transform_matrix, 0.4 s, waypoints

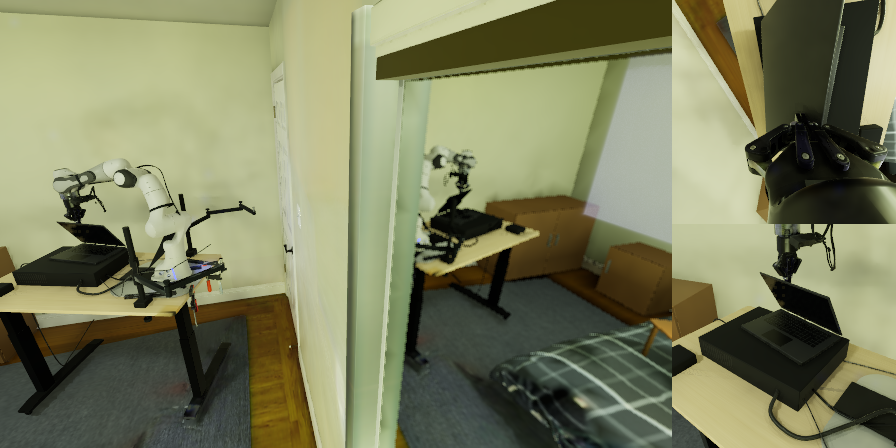R 665 -141 273, -3 1 -100, 13 99 1, 0. Camera -1005 1660 999, 3 -93 -37, -100 -3 0
matrix: -0.991 0.133 -0.026 0.665 0.133 0.991 0.015 -0.141 0.028 0.011 -1.000 0.273; gripper: 0.000

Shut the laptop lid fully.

matrix: -0.989 0.147 -0.004 0.670 0.147 0.989 0.001 -0.091 0.004 0.000 -1.000 0.231
